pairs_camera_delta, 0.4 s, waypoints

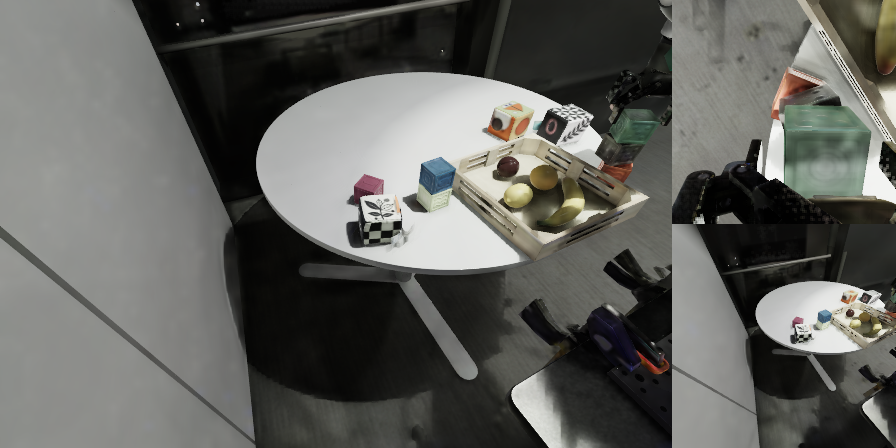R 636 -213 690, 8 70 71, -97 -11 22, 87. Camera 527, -7 -70 -71

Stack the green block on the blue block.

position x=+0 y=+1 z=+2 rotation rx=+0.0 ry=-0.3 rz=+0.0 grip=-4
